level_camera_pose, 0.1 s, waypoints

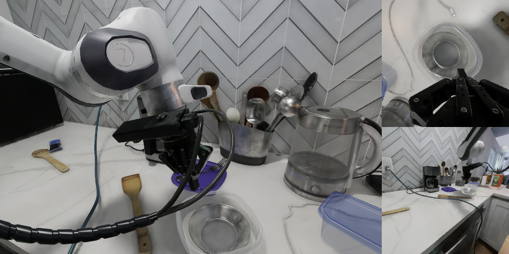R -1 260 336, 26 96 -13, -84 29 46, 0. Camera 382, -1 36 93, 100 3 0
R500565334526596487416529546000

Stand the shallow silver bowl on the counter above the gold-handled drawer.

R500567334522597489415524546028
